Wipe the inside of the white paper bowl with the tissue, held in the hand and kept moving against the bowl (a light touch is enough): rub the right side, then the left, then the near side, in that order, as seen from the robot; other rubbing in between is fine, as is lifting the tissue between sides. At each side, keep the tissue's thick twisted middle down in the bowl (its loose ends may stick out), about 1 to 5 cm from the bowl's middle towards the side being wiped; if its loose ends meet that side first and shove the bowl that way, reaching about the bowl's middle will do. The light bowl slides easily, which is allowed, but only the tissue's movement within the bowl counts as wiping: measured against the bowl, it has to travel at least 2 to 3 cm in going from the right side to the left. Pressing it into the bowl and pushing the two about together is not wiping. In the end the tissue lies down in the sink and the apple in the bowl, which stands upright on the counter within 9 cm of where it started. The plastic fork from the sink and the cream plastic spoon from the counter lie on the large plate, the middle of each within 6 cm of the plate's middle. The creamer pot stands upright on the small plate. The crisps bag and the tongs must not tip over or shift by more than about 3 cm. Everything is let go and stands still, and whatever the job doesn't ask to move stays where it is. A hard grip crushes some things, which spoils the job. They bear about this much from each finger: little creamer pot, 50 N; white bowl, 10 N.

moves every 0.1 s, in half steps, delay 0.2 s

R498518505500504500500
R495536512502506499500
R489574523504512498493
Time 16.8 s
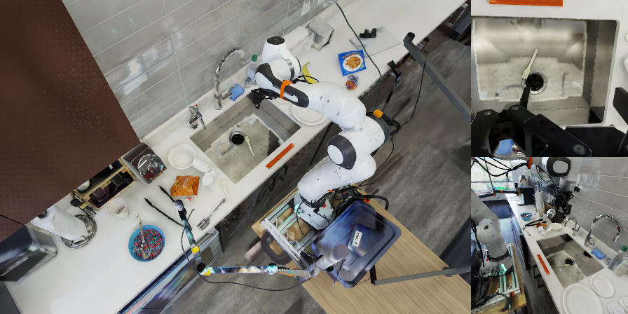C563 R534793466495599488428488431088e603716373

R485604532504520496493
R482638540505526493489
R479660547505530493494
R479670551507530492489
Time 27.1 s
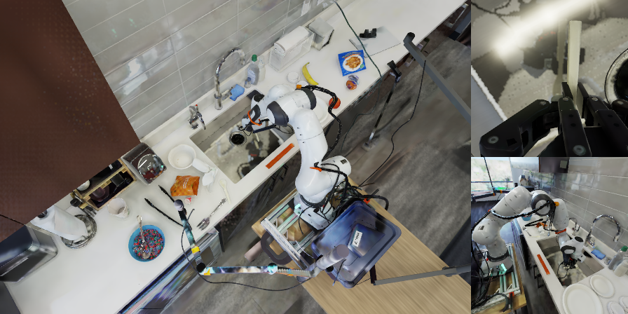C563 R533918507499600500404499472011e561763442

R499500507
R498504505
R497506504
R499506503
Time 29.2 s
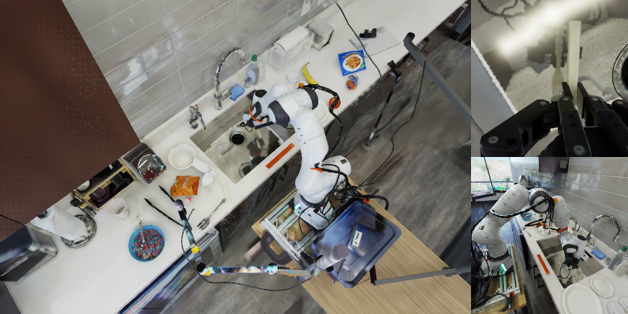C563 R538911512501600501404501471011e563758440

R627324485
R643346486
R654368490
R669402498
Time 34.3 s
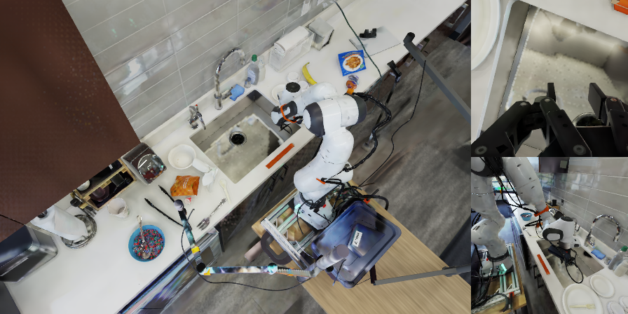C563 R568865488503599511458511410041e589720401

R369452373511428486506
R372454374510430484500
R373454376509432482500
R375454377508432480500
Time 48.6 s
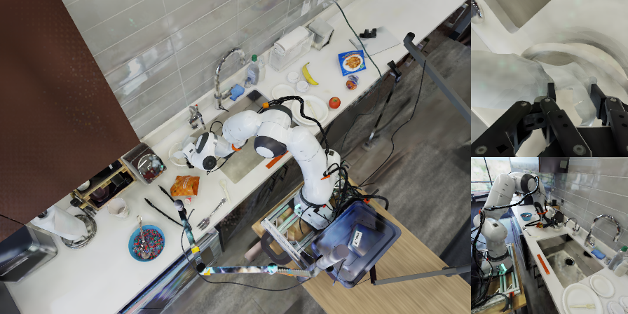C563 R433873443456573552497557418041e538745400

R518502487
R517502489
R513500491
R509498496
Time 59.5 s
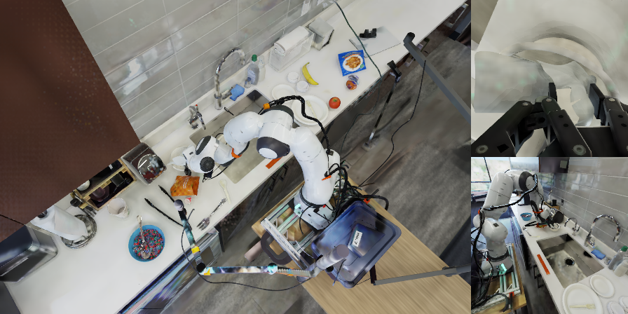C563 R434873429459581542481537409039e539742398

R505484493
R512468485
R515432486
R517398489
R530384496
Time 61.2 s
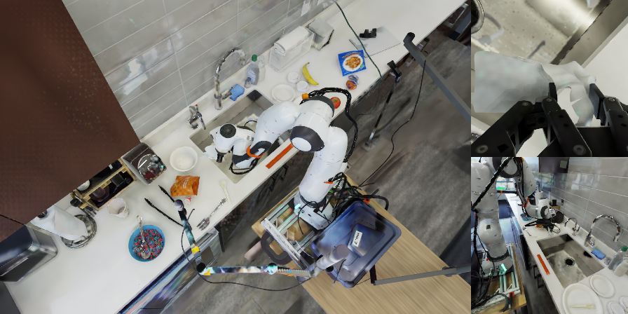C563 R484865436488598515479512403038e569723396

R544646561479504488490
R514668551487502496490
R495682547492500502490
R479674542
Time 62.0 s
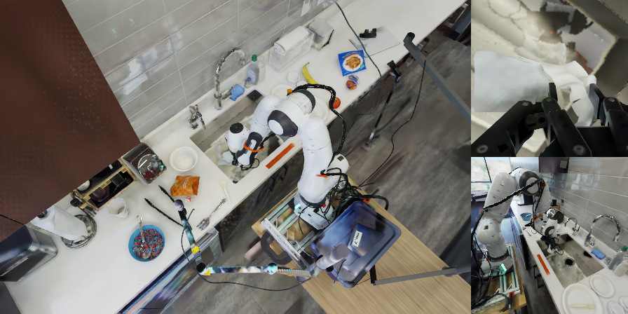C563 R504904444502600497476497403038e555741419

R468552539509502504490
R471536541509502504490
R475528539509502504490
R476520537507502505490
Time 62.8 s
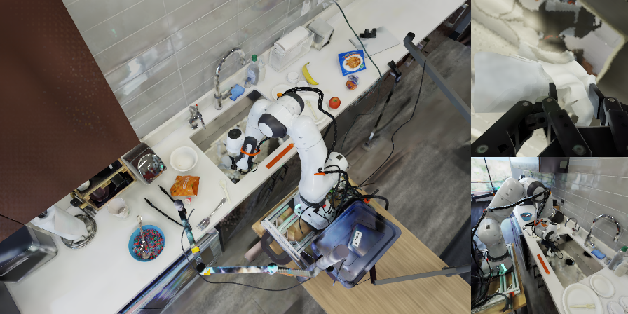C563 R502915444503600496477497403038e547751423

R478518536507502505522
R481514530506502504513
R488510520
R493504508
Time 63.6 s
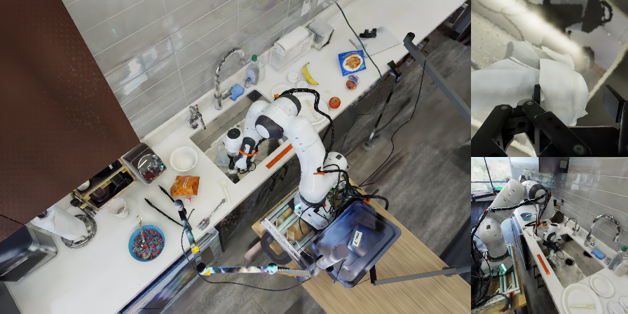C563 R499918449500600500476500403068e545754424

R504494500
R504494498
R504494498
R504494498
R504494498
R504494498
R504494498
R505496497
R505498497
R505498497
hold
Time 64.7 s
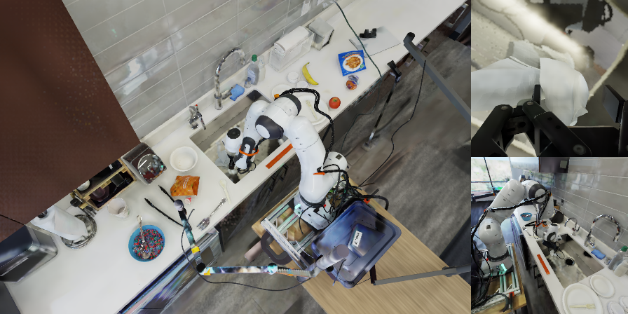C563 R499917449500600500476500403068e545754424

hold
hold
hold
hold
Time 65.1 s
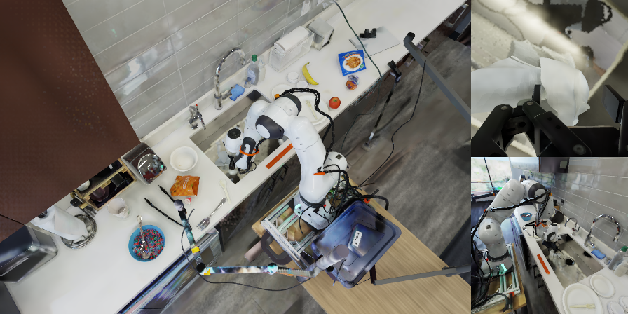C563 R500917448500600500476500403068e545754423

hold
R500482500
R498462501
R499422498
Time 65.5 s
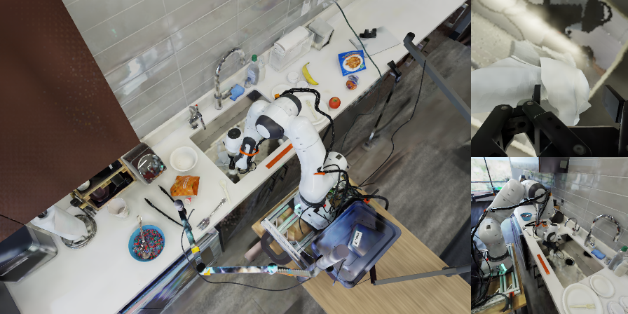C563 R500917449500600500476500403068e546753423

R500386496
R504348489
R506322486
R508330471
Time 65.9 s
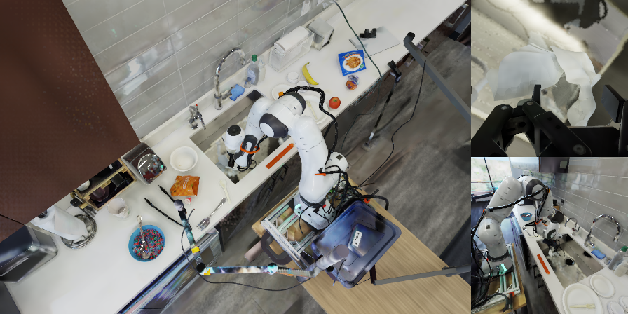C563 R498908450499600501475500403068e550747421

R509346455
R509384442496504497500
R505416435496510497500
R499438418496530500493
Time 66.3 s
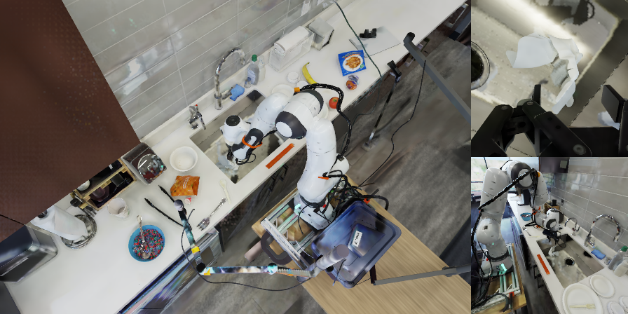C563 R497884448499600502474501403068e562732411

R491448402496550500493
R485462394496558500492
R481468391496556500500
R481476395497554499494
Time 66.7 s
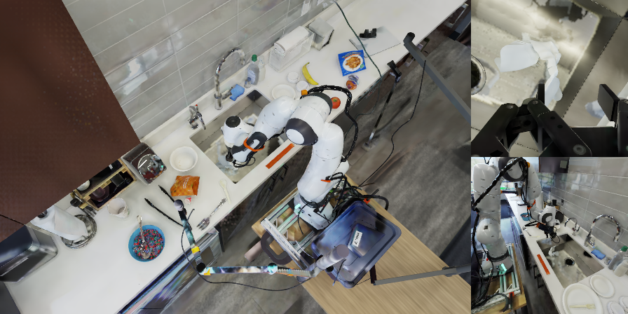C563 R497875438499600501460501408060e567725401

R483482399496552497500
R479486378496562497490
R473488357496574500493
R470492343496580500489
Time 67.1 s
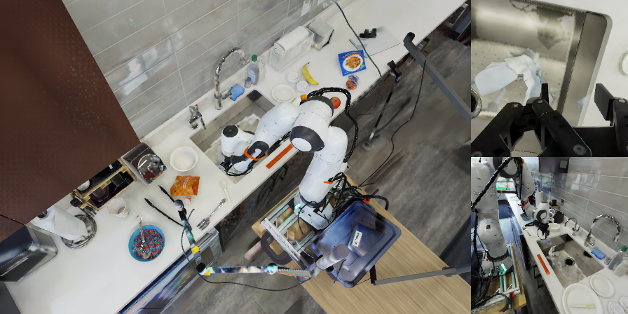C563 R495872424499600502437501423053e569722394

R470494338496582500494
R475502365497566499495
R479510392497548499500
R486518436497528499500
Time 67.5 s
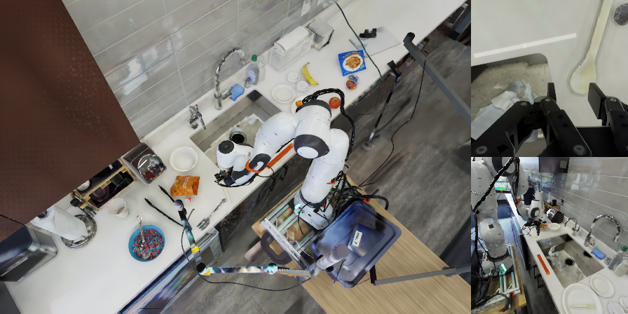C563 R491872403500600501412500452041e568722388

R490526467497514499500
R490524485497508499500
R488520490
R485516492
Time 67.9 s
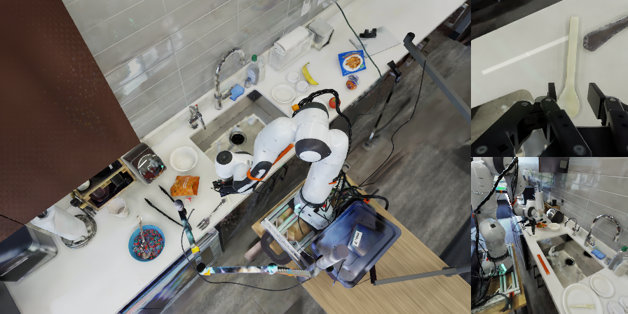C563 R490873393501600501406501466040e567722385

R483512493
R480510492
R480508492
R483508493
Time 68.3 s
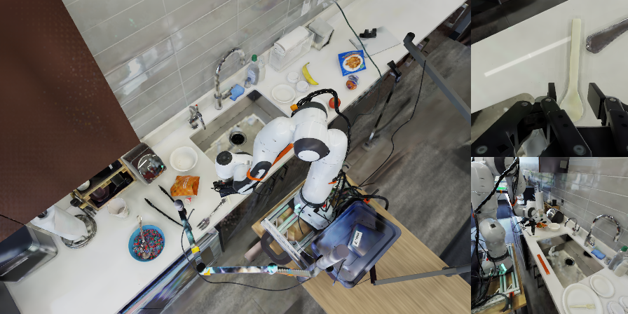C563 R491874393501600501406501467040e566722386

R486506494
R489504496
R492502497
R496500500
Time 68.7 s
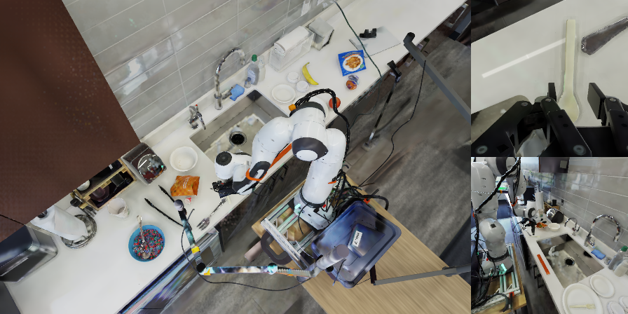C563 R489875392500600500406500467040e565723387

hold
hold
R503498501
R503498501
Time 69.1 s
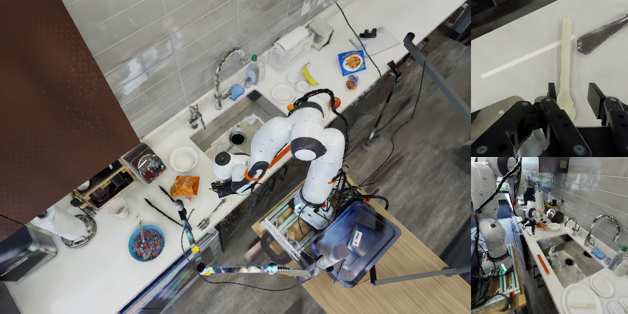C563 R488876392500600500406500467040e564723387

R503498501
R503498501
R503498501
R503498501
R503498501
R503498501
R503498501
R503498501
R503498501
R503498501
R504514500
R504530500
R504544500
R503556496
R499556494
R496550493
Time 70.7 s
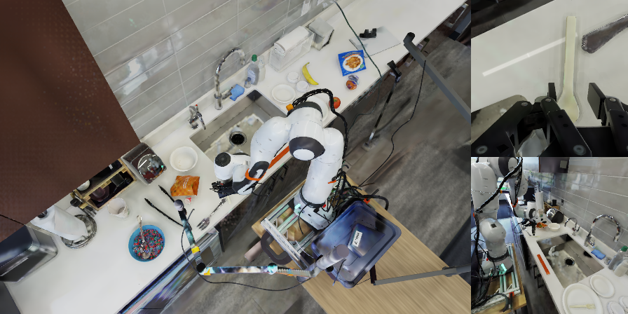C563 R489878393501600501406501467040e562724388

R494538492
R490528494
R488518495
R487512496
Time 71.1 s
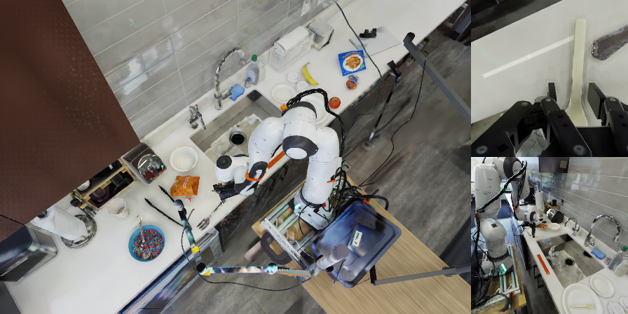C563 R490883393501600501406502467040e558726390

R487510496
R487510496
R487510496499500503460
R489510496499500503460
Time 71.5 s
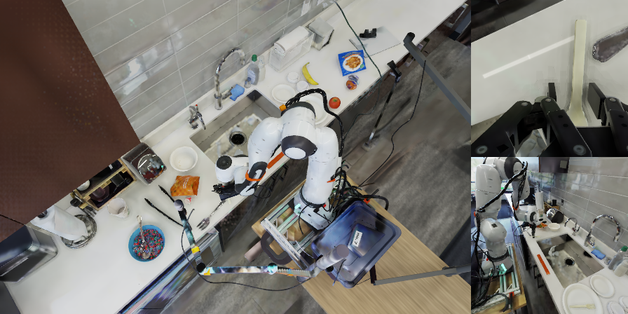C563 R490884392501600501406501467040e557727390

R492510497498500501463
R497506499498500501473
R498486501500500500483
R500468500500500500487
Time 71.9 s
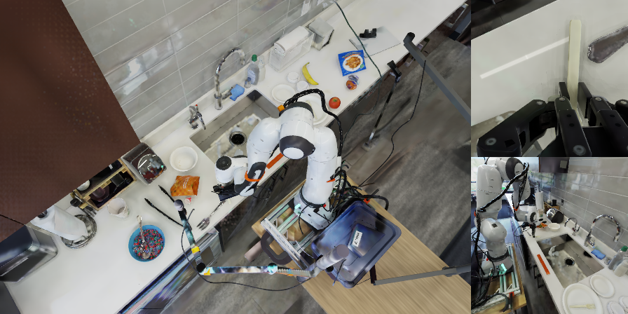C563 R489885392500600500406500467015e556728391

R502448499500500500487
R506430499500500500487
R512428501
R520434504
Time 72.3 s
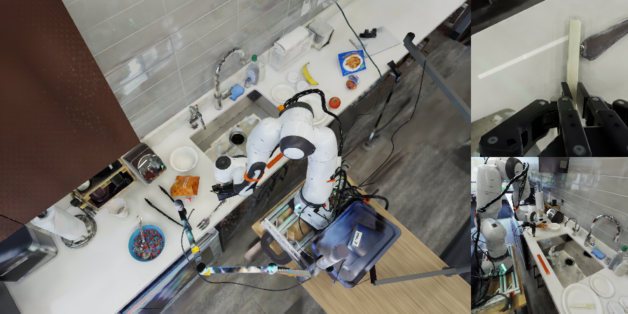C563 R487884392499600500405499468013e557727390

R527452504500496496490
R531468504499496494490
R533480503499496494490
R532486502499496494490
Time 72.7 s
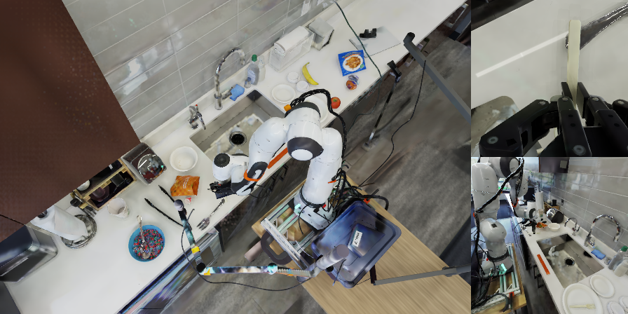C563 R485877392497600500405497468013e561724388

R530486503499496494490
R530486501499496494490
R524486504
R517488503
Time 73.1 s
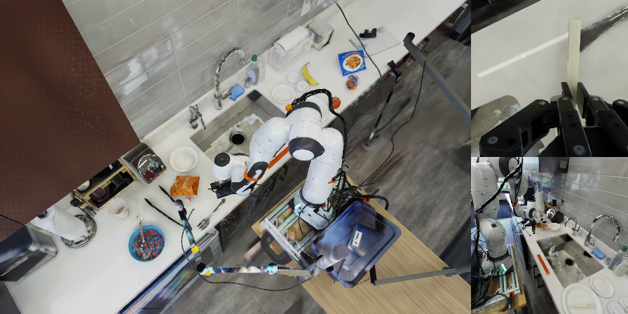C563 R486876392499600500405499468013e563724387

R510492502
R504496500
hold
R497504499
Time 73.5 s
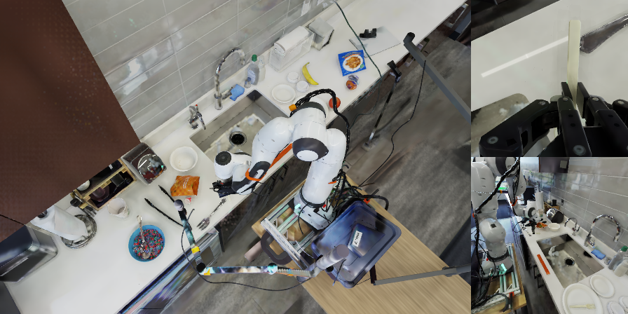C563 R489874392500600500406500467013e565722386

R496504500
R496504500
R496504500
R496504500
R496504500
R496504500
R496504500
R496504500
R496504500
R496502500
R494500501
R494500501
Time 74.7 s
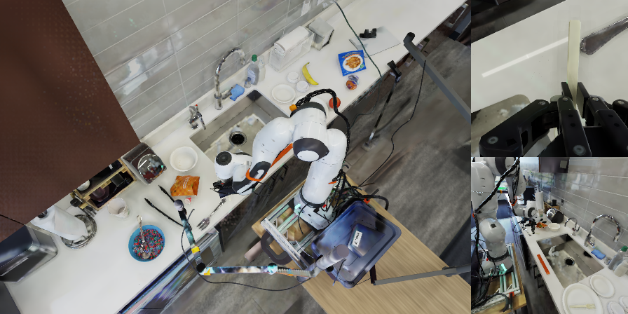C563 R490874392501600500406501467013e566722386

R496500500
hold
hold
hold
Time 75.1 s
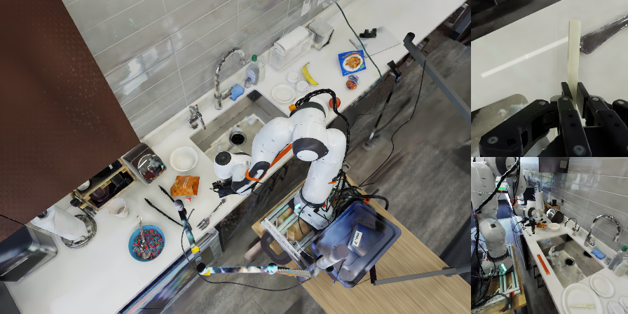C563 R489874392500600500406500467013e565723386

hold
R513498516
R523494533
R548490568
R573484596
R600476622
R616468637
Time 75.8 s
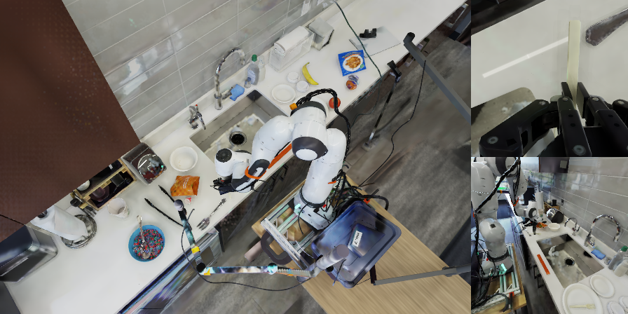C563 R491875397501600499405501467013e566722387

R626466640
R630466638504500503490
R634470634
R634474629
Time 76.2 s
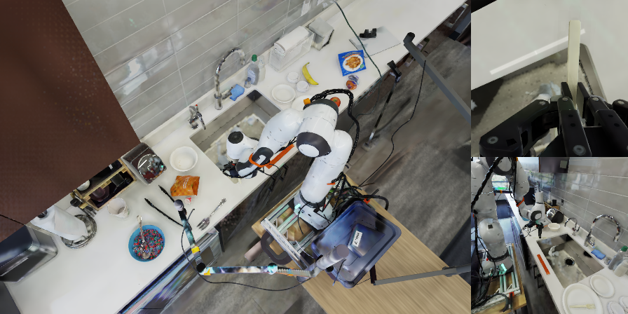C563 R505873419501600499405501468013e573720389

R636478624
R636482620
R637486617
R635488613499498503490
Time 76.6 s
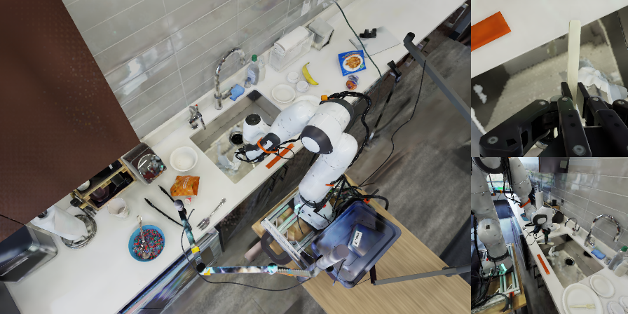C563 R524870441501600500405501469012e581719390

R634490614
R629490619
R625492623500500500490
R623498624
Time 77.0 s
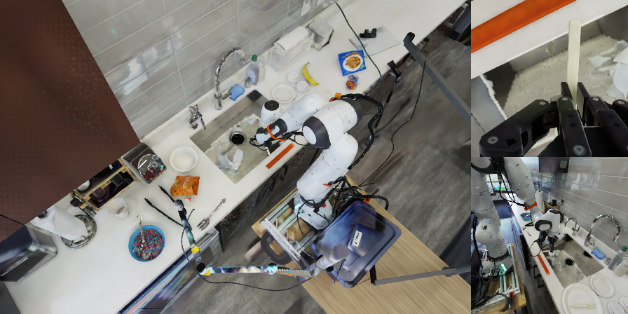C563 R545869460500600500405500470012e585719394

R622502627
R623504629
R622506631
R623508633
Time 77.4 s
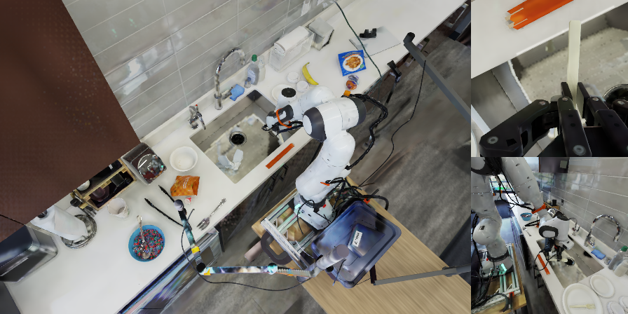C563 R565868479500600502404501471012e587720400

R621508634
R622510636496498500490
R619518635
R617524634
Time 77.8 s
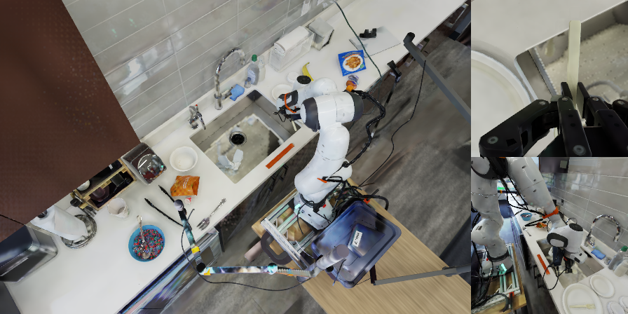C563 R583868496500600502404501471012e588723409

R600540618
R581554603496498502490
R550564573
R524570548
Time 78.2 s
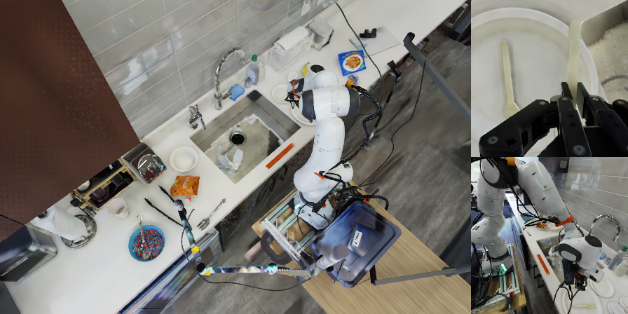C563 R604870516501600501404501472012e589731424

R501560529
R492548520
R490530516
R494518514
